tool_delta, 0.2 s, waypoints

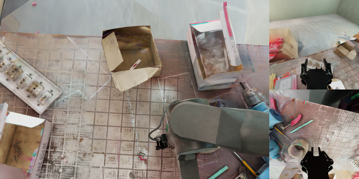R 86 884 161, -1 100 8, -99 -1 -11, 20. L -326 736 351, 30 56 77, 94 -2 -35, 70. Camera 949, 0 95 31, 100 0 0

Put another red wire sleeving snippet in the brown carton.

R508521512500501500499
